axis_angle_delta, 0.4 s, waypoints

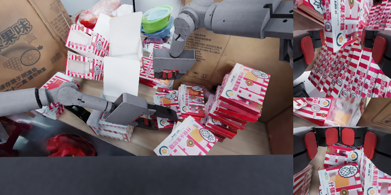R 720 -119 181, 40 -3 -92, -8 -100 0, 1. L 447 -87 150, 7 -79 -60, 0 -60 80, 106. Base. Head 0 54. Camera 137 0 801, 58 1 -82, -1 -100 -1

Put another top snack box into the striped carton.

right position: 0.0 0.0 0.0; rotation: -0.62 0.68 -0.38 0.1; gripper: 0.0
left position: 0.1 -0.7 -0.6; rotation: 0.24 -0.92 -0.32 0.1; gripper: 10.6
base: 0.0 0.0 0.0
head: 0.0 -0.1
